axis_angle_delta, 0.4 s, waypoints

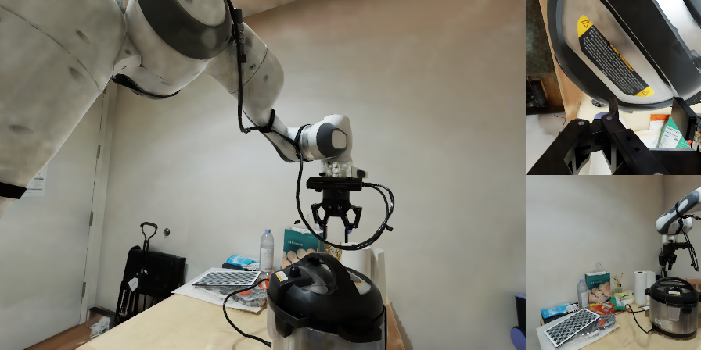R 635 -269 358, 9 -1 -100, 11 99 0, 54. Camera -28 -304 484, 92 38 7, 38 -93 4

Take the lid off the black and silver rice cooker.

position: -4.9 2.0 0.6; rotation: -0.03 0.13 0.99 38.1; gripper: 5.5
